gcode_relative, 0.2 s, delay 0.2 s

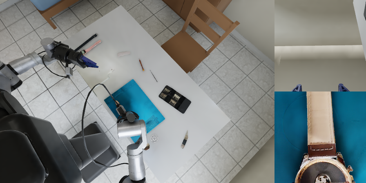R 333 -49 18, 2 30 -95, 100 -6 0, 50. L 372 281 210, 47 -88 0, -1 0 -100, 36. Camera 355 -120 892, 15 20 -97, 78 -62 -1

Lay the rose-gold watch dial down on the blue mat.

T1 G91 G1 X-0.2 Y0.4 Z-0.1 A0.0 B0.0 C0.0 S9.0
T2 G91 G1 X0.0 Y0.0 Z0.0 A0.0 B0.0 C0.0 S37.3
